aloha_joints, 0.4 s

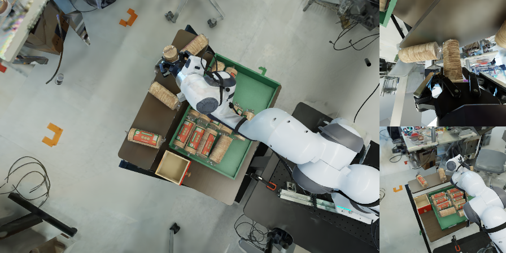R joints 13 65 -29 -59 -32 166 69, 937 -76 219, 71 -41 -57, 50 87 0, 62. Camera 655 237 1225, 6 -11 -99, -85 -52 0
[0.222, 1.140, -0.510, -1.026, -0.555, 2.900, 1.212, 0.70]

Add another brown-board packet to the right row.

[0.226, 1.121, -0.518, -1.036, -0.556, 2.898, 1.206, 0.15]
